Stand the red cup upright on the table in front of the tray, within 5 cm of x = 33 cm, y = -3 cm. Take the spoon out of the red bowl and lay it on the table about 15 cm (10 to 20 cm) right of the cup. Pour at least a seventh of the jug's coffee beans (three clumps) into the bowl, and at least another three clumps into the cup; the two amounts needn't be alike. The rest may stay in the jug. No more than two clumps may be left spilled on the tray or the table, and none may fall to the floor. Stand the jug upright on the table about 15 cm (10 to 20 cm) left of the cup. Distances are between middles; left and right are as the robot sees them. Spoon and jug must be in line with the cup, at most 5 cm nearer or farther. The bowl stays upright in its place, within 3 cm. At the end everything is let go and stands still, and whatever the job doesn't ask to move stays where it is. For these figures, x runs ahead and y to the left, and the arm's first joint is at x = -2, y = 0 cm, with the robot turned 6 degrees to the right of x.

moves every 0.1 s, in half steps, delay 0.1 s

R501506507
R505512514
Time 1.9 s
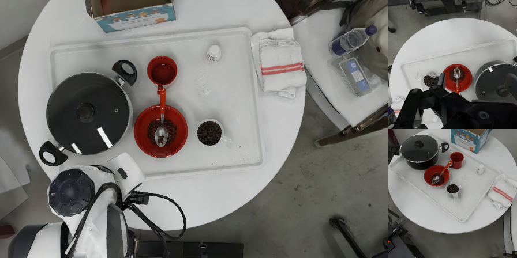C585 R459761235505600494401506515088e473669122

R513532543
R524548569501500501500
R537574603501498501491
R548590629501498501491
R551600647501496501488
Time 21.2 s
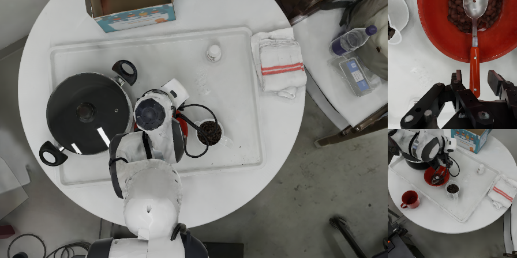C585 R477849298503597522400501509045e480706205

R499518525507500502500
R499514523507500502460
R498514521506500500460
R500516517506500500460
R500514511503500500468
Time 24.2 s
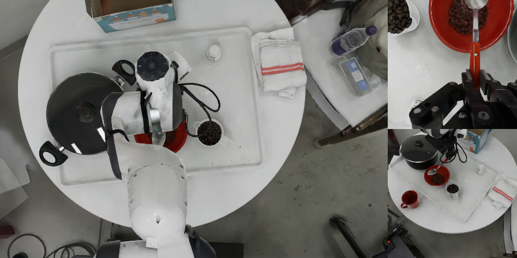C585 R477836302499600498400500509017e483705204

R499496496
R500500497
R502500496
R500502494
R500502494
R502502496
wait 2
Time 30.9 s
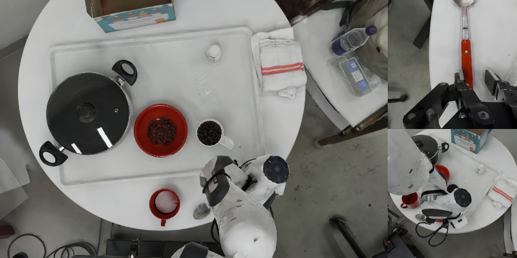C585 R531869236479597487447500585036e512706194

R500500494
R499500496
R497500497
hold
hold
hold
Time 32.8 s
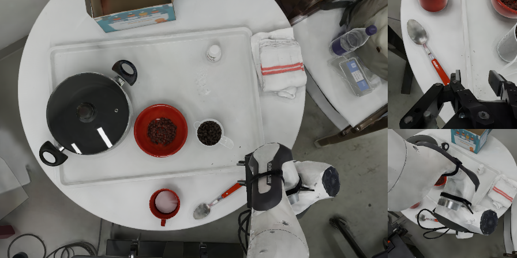C585 R532845246445583508502492600049e519698182

R506488591506582558500
R508490581506568550505
R511494570506556541500
R510498557503540530500
R510500548504530521500
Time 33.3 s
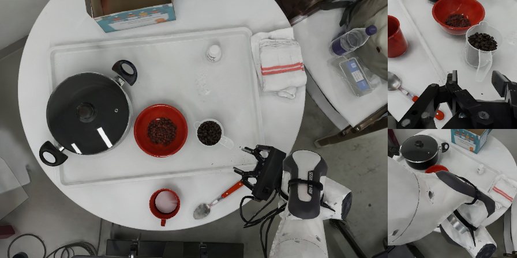C585 R531841255433566533542497591056e527703179

R510502540505520514500
R510504534505514511500
R513506529505510509500
R513506526505508509500
R513508526507508507500
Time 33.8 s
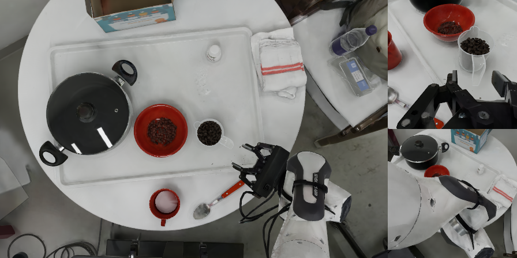C585 R531840258432562539550501586056e528704179

R512508522506508506500
R508508514504504504500
R504506507
R501502504
hold
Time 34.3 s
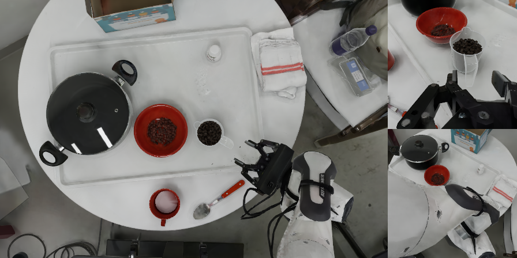C585 R533842261431558543554501584056e531707179

R497496500
R497496497
R499498496
R499498496
R499498496
R499498496
R499498496
R499498496
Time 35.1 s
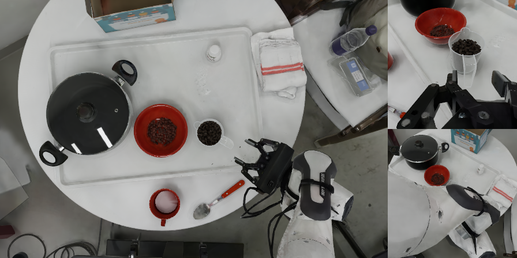C585 R533841262431558544553500585056e531708179

R499498496
R499498496
R499498496
R499498496
R497498494
R497500494
R497500494
R499500496
hold
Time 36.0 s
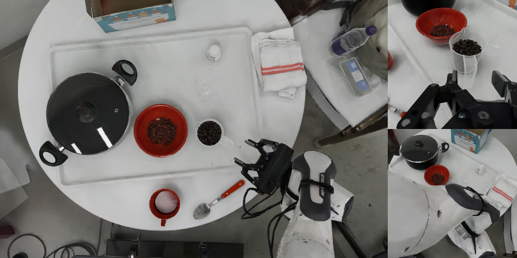C585 R533841262431558543553500585056e530707179

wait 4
R491514508
R480524516
R467540526500498500500
R458556534
R456570541500498497500
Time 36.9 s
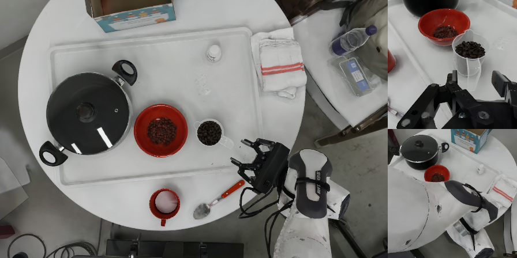C585 R529842262430558542552501586056e530707180

R456576547501498499500
R472560543
R491542537
R508528531
R515518527
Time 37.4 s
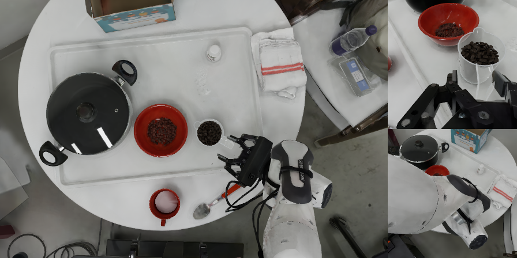C585 R521850265429559538549501587056e529712185

R515516524503506500460
R514516523503504500460
R508516520503504500460
R505512514501504501460
R503508509501502501466
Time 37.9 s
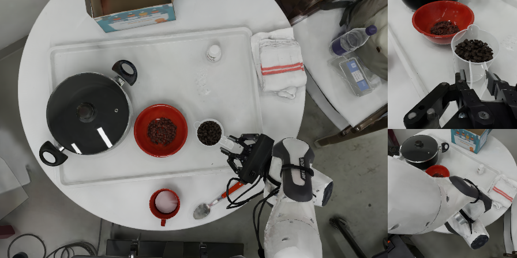C585 R522851267430559540550500587034e529714185

R503502503501502501475
R500502500500500500476
R499500499500500500476
R497500500
hold
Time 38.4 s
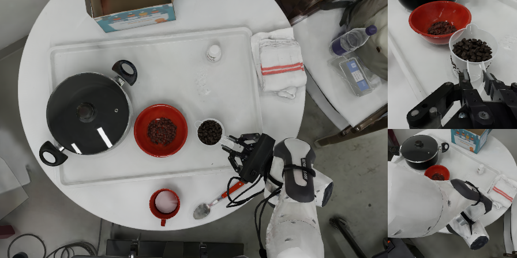C585 R523852268430558541551500586025e530715185

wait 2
R501484499
R504470499
R511444497
R516420496
R516414493
R510414488
R499432479494498506490
R491450473494498506490
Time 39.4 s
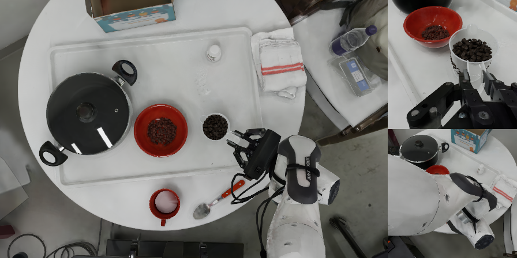C585 R527845272432559543551496586025e529712184

R487462469493498507490
R487468469493498507490
R488470470493498507490
R489468471494498506490
R494470473494496503490
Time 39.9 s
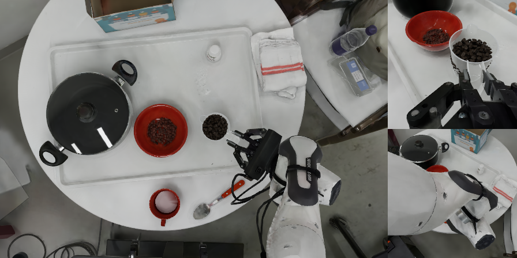C585 R526843271431558543552498586025e529710183

R496478479
R497486489
R497496497
R497504500
R500508503
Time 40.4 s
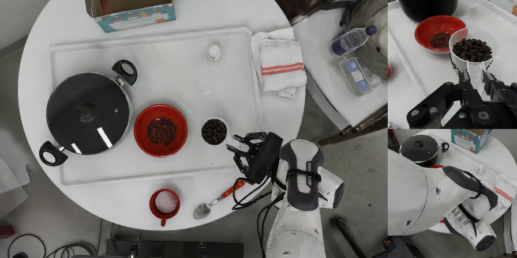C585 R525838268430559541550500586025e527706181

R501508504
R503508506
R503508506
R503508506
R503506506
R501506507
R501506507
R503506506
R503506506
R504504504
R503502503
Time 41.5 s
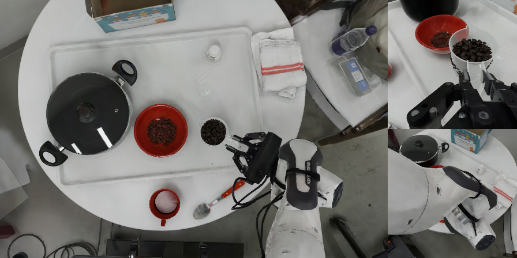C585 R525839268430559540550500587025e527706182

hold
hold
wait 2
R490486504495494489490
R479472507489486477490
R463450513481476460490
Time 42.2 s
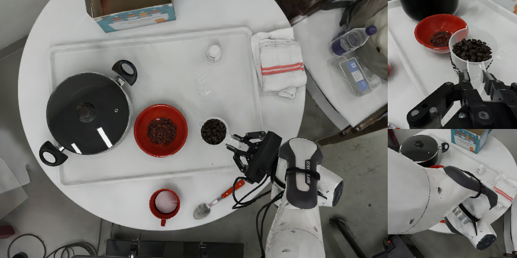C585 R525840268430560539549500587025e526706182

R450428517475470447490
R437418513471470437490
R429416504471474431490
R424430492472478427490
R424444484475482427490
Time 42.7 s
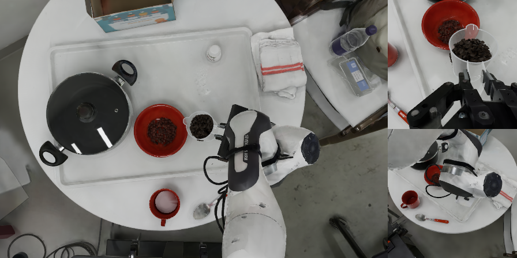C585 R517832274445582517531500595025e511696187

R424458478479486426490
R424468478484488425490
R426476480485492426490
R425478485488494429490
R432484490490496432490
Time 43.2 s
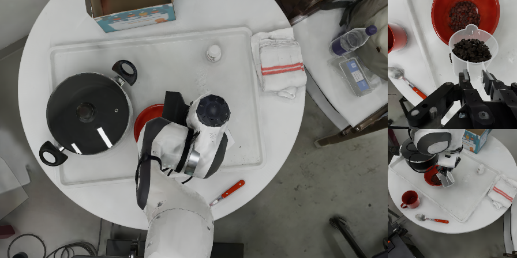C585 R500825275495600496518505598025e485687187

R439490494493500435490
R446496493492502436490
R452502499490504438490
R455508507490504438490
R454510516489502436490
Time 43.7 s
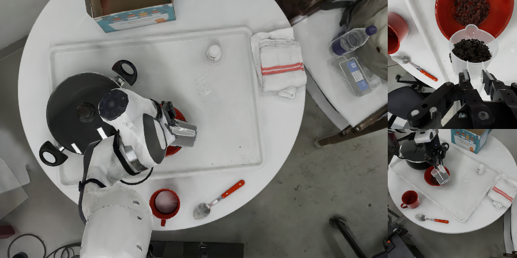C585 R486823274537593490517504598025e467688188

R463512519493502446490
R471512519494502456490
R483510519495502466490
R491506514495502472490
R493504513496502476490
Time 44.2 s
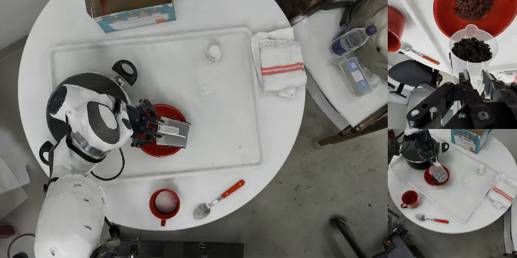C585 R478825276562577486518503598025e453697194

R491502508496502479490
R491502505496500484490
R493502504496500487490
R496502501497500489490
R497502500496500490490
